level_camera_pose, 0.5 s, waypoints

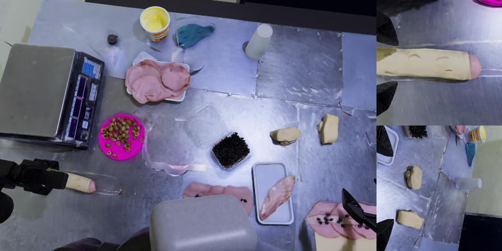R 471 751 52, -23 57 79, 96 1 27, 92. L -470 937 79, 0 100 0, -19 0 -98, 56. Camera 991, 0 96 28, 100 0 0
R618688263477557579596501527092 L383734270500600500481500402056

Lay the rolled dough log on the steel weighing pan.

L383744270500600500482500402057
